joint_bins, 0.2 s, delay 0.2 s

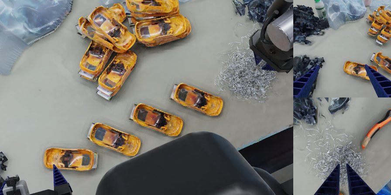R joints -16 -61 28 -86 -64 69 -10, 275 -401 34, 0 0 -100, -92 -40 0, 17. L joints 49 19 -12 -140 10 27 93, 241 225 154, 80 -12 -59, -16 -99 -2, 103. Camera 127 -7 1180, 16 -7 -98, -41 -91 0

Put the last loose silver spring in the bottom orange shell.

127 130 129 131 128 127 126 43 128 128 128 128 128 128 128 255
